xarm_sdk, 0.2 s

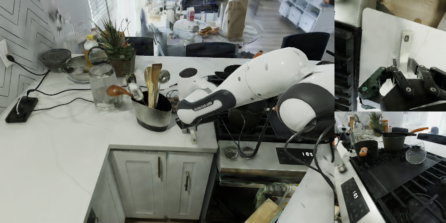R 546 -73 27, 3 -18 -98, 43 89 -15, 36. Camera 30 471 762, 61 -47 -64, -61 -79 0
arm.set_servo_cartesian([546.4, -73.4, 27.2, -171.5, 6.2, 155.0])
arm.set_gripper_position(363)

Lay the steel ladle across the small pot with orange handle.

arm.set_servo_cartesian([547.2, -73.9, 77.6, -171.8, 7.3, 154.3])
arm.set_gripper_position(356)
